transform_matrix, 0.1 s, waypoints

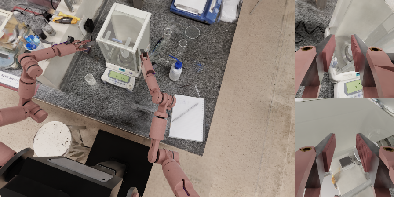R 663 -12 234, 76 49 -42, -45 -7 -89, 30. L 617 268 277, 74 -45 -50, -26 -87 41, 23. Camera 169 -216 1220, 26 9 -96, 32 -95 0
right matrix: 0.471 -0.447 0.761 0.663 -0.866 -0.070 0.495 -0.012 -0.168 -0.892 -0.420 0.234; gripper: 0.030
left matrix: 0.619 -0.258 0.742 0.617 0.178 -0.874 -0.452 0.268 0.765 0.412 -0.495 0.277; gripper: 0.023

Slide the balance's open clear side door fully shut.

right matrix: 0.491 -0.445 0.749 0.645 -0.858 -0.098 0.504 -0.011 -0.151 -0.890 -0.430 0.234
left matrix: 0.626 -0.259 0.736 0.616 0.174 -0.873 -0.456 0.266 0.761 0.413 -0.501 0.272; gripper: 0.024
